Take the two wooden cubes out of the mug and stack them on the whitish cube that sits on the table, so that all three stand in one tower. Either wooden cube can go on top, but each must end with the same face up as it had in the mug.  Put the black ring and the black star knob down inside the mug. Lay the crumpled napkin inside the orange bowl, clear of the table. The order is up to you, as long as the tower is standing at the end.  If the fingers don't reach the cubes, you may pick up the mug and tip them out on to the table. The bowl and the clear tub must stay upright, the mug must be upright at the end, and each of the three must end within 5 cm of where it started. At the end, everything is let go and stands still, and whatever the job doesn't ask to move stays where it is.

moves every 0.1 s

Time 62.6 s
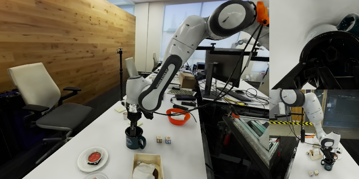C520 R500629407500600500489500401037e582481385

R513446496500499500500
R520444500499489504505
R528450502499480508505
R535463505497471512508
R539475507497467514500
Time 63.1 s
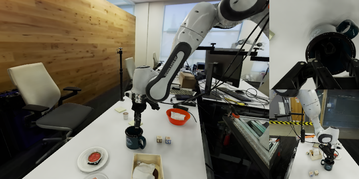C520 R504616409491600499507500400044e590471388

R540482508495464515505
R537483508495463516500
R533483508494463517500
R530483509493463517500
R527486509492463517500
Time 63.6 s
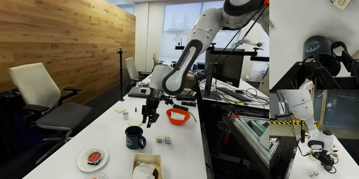C520 R517614412478596486545497411047e606467405

R523490509490463517500
R521495509488463516500
R519496510487463515500
R517501512485463515500
R514505514485463514500
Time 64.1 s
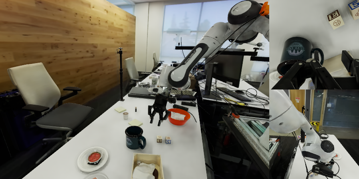C520 R531615415476588459582496443047e631479426

R512516516483463513500
R511526517482464513500
R508532516483468511500
R506534516484471510500
R503529516487477508500
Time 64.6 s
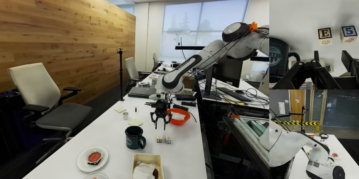C520 R540627417490576436598496480047e636500435

R500522516490482507500
R496510514494488505500
R495500513497492504500
R495494513499494503500
R497490513499495503500
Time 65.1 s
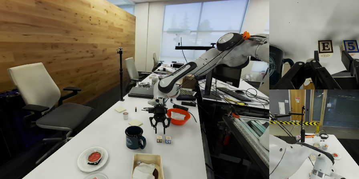C520 R540633418494571430599498489047e633511436

R498489513499496503500
R498489512499496503500
R498490510499498502500
R497491505
R497494501
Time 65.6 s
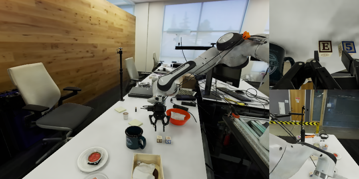C520 R540631421495571430600499493047e633510436

R498496498
R500498498
R501499498
hold
hold
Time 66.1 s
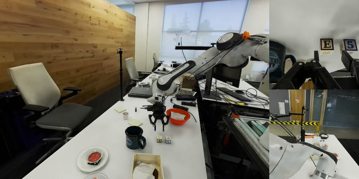C520 R539631421495571429600500493047e633510436

hold
hold
hold
hold
hold
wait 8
